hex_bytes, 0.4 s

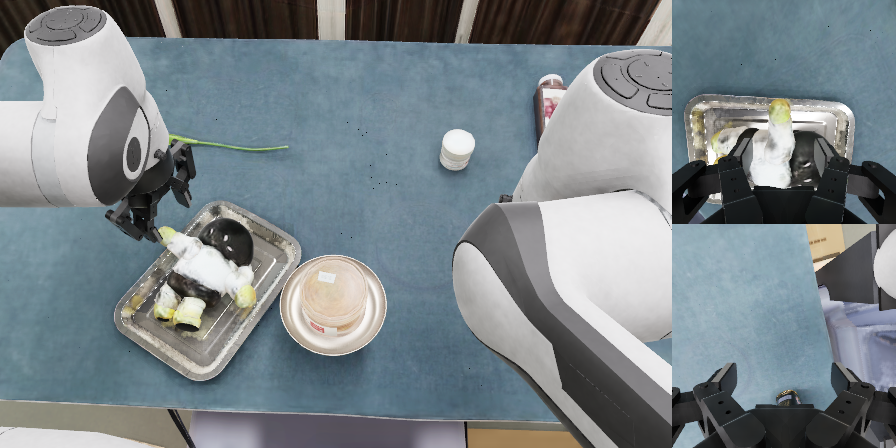R 191 590 246, 0 100 -1, -28 -1 -96, 85. L -232 683 399, 2 100 -1, 51 0 86, 55. Camera 811, 0 87 49, 100 0 0

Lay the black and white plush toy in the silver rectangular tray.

8008008008008008000027FD8088127F880880258F
